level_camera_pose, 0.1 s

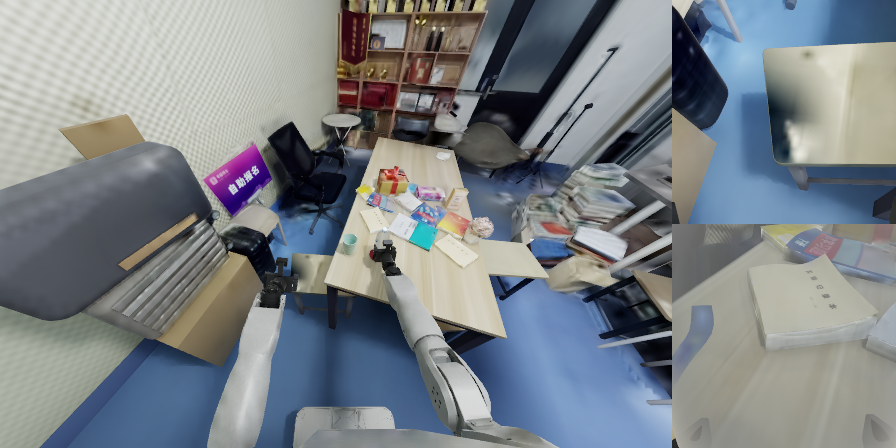R 250 784 635, -4 19 98, 100 -3 4, 65. L -220 746 430, -6 64 77, 99 13 -4, 89. Base. Camera 875, 1 70 71, 100 -1 0
R563696409496519598600497504065 L445687358494564577599513496089 B500500500

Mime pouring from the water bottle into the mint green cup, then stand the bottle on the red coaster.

R561696410495519598600498505050
